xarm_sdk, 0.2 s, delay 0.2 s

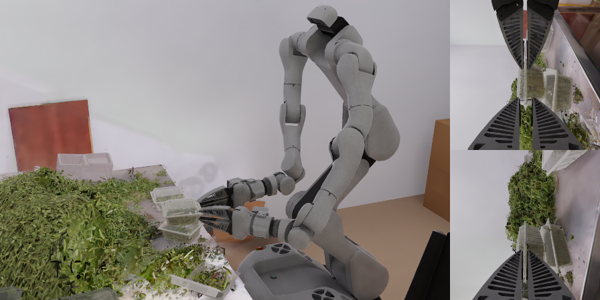R 553 158 107, 99 13 -2, -2 0 -100, 8. L 575 247 106, 73 -68 -2, -2 0 -100, 22. Camera 1027 1683 884, -32 -88 -34, -94 35 0
right.set_servo_cartesian([553.3, 158.2, 106.9, -91.2, 0.1, -82.5])
right.set_gripper_position(55)
left.set_servo_cartesian([575.1, 246.8, 105.8, -90.9, -0.4, -133.0])
left.set_gripper_position(157)

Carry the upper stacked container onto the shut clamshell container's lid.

right.set_servo_cartesian([553.4, 157.8, 106.6, -91.2, 0.1, -82.5])
right.set_gripper_position(24)
left.set_servo_cartesian([575.6, 244.4, 106.5, -91.3, 0.0, -133.0])
left.set_gripper_position(110)
